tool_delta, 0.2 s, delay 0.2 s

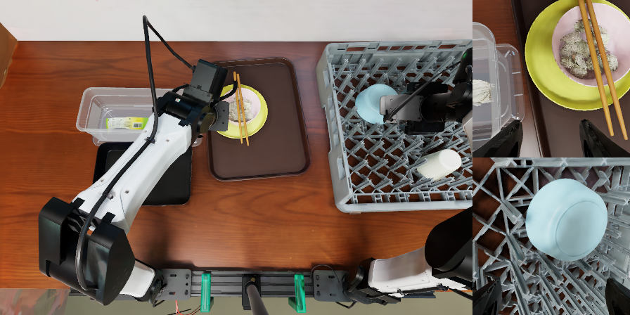R 411 613 338, -2 89 45, -2 -45 89, 69. L -61 630 336, 8 86 50, 99 -2 -11, 39. Camera 792, 0 94 33, 100 0 0

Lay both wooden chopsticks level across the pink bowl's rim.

R500500500500500500501 L495466467488508522501
